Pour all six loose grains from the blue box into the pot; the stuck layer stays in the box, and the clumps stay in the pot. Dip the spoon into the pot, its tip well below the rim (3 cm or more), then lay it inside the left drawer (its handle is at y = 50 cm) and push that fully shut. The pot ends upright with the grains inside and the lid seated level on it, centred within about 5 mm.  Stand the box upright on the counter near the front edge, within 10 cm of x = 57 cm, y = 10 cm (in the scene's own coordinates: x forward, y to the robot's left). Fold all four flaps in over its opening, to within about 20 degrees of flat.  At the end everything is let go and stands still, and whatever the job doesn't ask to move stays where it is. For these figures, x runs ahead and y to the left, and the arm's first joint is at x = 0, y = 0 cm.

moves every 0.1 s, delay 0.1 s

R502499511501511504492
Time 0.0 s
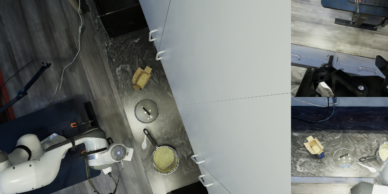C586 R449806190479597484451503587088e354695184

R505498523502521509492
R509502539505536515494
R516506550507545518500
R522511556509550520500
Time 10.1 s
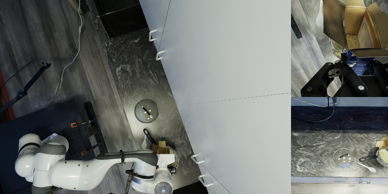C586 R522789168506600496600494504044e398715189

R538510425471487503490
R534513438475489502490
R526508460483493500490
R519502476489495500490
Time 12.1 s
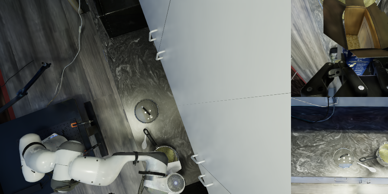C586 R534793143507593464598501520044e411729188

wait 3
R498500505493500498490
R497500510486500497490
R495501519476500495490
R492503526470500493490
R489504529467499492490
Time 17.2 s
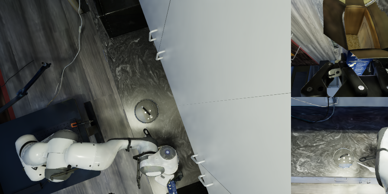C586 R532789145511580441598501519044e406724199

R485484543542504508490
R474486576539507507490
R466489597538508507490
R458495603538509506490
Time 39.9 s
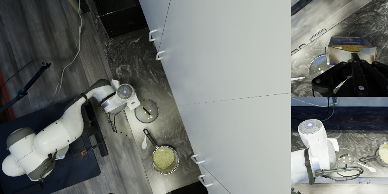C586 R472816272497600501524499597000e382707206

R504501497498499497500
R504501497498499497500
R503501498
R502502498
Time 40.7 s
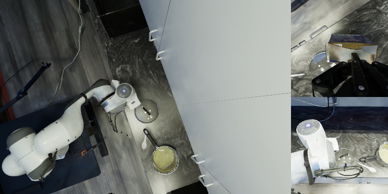C586 R474816271500600500522500598000e382707207

R498500499
R498500499
R498500499
hold
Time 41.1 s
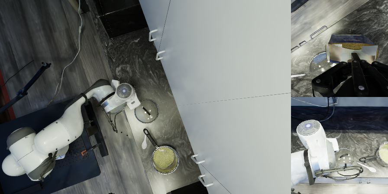C586 R473817271500600500523500597000e382707207

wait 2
R499498499
R499498499
R499490499500500500530
R499481499500500500530
R488472504499497499527
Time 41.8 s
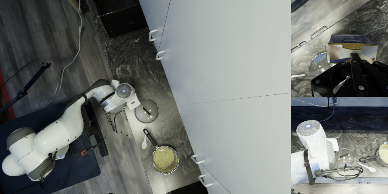C586 R473816271500600500523500597008e381706207

R476465510498493499518
R455482519497486496509
R439503526496481494500
R431529528497475491500
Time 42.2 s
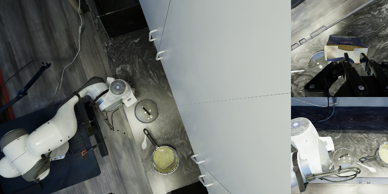C586 R468809276504600499516500599031e376704206

R432546528499471488500
R437554526502469487500
R441557524503468487500
R451548519503472490500
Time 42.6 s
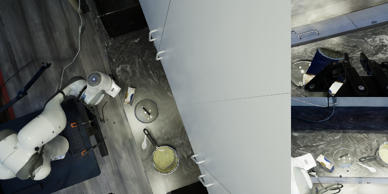C586 R449822287516599501488501599031e370702207

R461539516503476492500
R478523510502485495500
R492511507502492497500
R501504504501497499500
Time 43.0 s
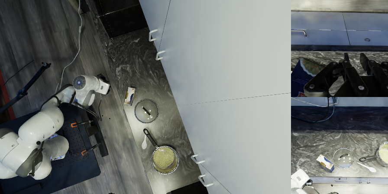C586 R436834291524597508465501594031e368702208

R505501503
R505501503
R505501502
R505501502
R505501502
R505501502
R504501503
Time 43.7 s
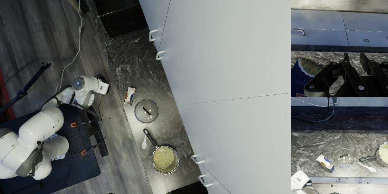C586 R436834291524597509464500593031e368702209

R503501503
R502501502
hold
hold
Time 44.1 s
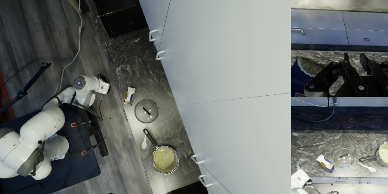C586 R437834292524597509464500593031e369702209

hold
hold
hold
hold
hold
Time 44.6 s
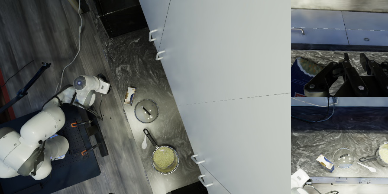C586 R437834292524597509464500593031e370702209

R498501500e500500500
R496505500497497500500e502501502
R492512500495493500500e506504505
R488521500491489500500e511507509
R484530500488484500500e516511513
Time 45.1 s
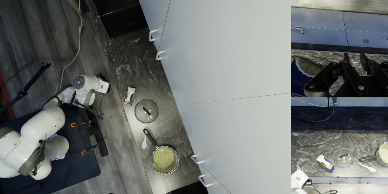C586 R436836292524597508460502591031e370703210

R482537501485480500500e521514517
R480542502484477499500e525518520
R480546504483474498500e529522522
R480548506482471498500e532526523
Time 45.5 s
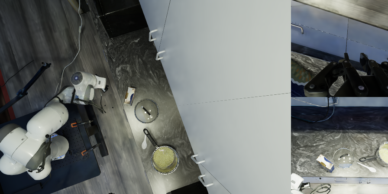C586 R429846292525597500441515580031e375706214

R481549508482469497500e534530524
R482548512483467496500e536533524
R484547516485465495500e536536523
R485546521487465494500e537539522
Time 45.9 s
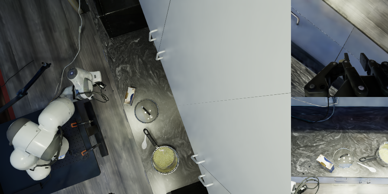C586 R422859294530595492420530552031e384713220

R487543527489465493500e537542520
R488540533491466492500e536545519
R489536540494467491500e535547517
R489531546497468490500e533548515
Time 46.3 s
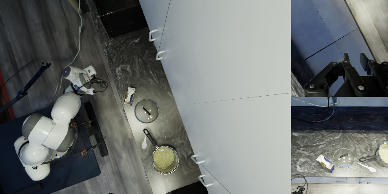C586 R418870301541591495410541516031e393724225

R490526551500470490500e531549513
R491521553502473490500e529548511
R492516555504476489500e526548509
R493511555505479489500e524547507
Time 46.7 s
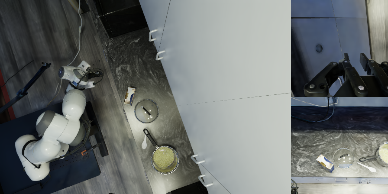C586 R415875316551585511415552489031e401736228

R493507553507482490500e521545506
R493503550507484491500e518542504
R494501545507487491500e516539503
R495499539506490492500e513535503
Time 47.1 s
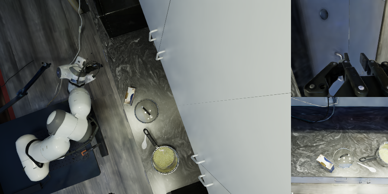C586 R414875333557577529426563478031e407746230

R495500532505492494500e510530502
R494501524504494495500e507524502
R495503515502496497500e505518502
R494505507e503512502
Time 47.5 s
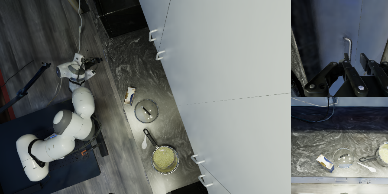C586 R414872343560570538432570477031e409753230

R493506502
R493506499
R493506498
R493506498
